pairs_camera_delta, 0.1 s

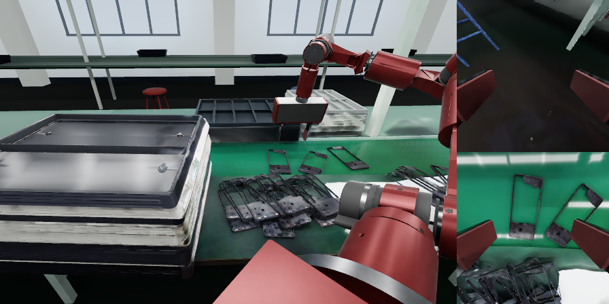R 226 -56 781, -2 73 68, 100 -3 5, 92. L -676 700 414, -55 31 78, 68 -37 63, 91. Base. Head -48 30. Camera 457, 0 -87 -50

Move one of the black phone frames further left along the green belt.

R: position x=-13 y=+28 z=+22 rotation rx=-6.4 ry=+3.3 rz=+2.1 grip=-1 | L: position x=+0 y=+0 z=+0 rotation rx=-0.1 ry=+0.0 rz=+0.0 grip=-1 | head pan=+0.2 tilt=-0.1
